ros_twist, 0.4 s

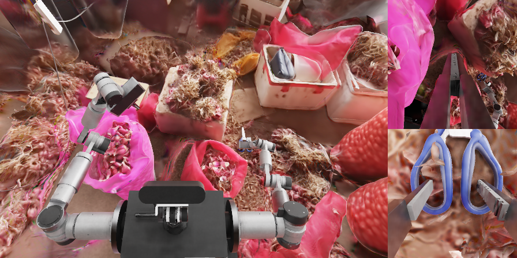R 585 -430 22, 37 0 -93, -2 -100 0, 53. L 514 200 587, 31 -15 -94, 63 -70 33, 0. Camera -94 -40 1437, 50 -2 -86, -1 -100 2

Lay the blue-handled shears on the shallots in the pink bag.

right_twist: {linear: {x: -0.001, y: 0.002, z: 0.000}, angular: {x: -0.02, y: -0.01, z: 0.01}}
right_gripper: {position: 0.052}
left_twist: {linear: {x: 0.000, y: 0.000, z: 0.000}, angular: {x: 0.00, y: 0.00, z: 0.00}}
left_gripper: {position: 0.000}
